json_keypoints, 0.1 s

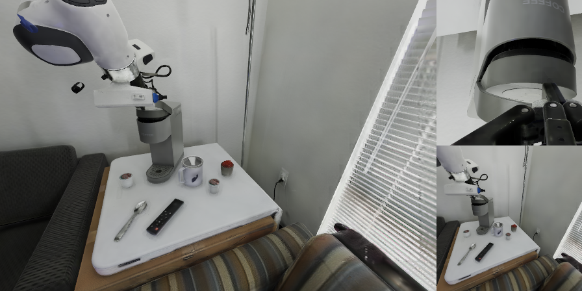R 699 172 341, 53 44 -72, -66 75 -2, 0. Camera 338 -370 500, 76 48 -45, 55 -83 3
{"arm": {"points": [635.3, 118.8, 428.1, 705.4, 164.2, 341.3, 692.1, 179.4, 340.9]}}

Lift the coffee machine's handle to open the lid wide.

{"arm": {"points": [649.8, 126.9, 463.8, 716.7, 171.5, 374.2, 703.3, 186.9, 374.2]}}
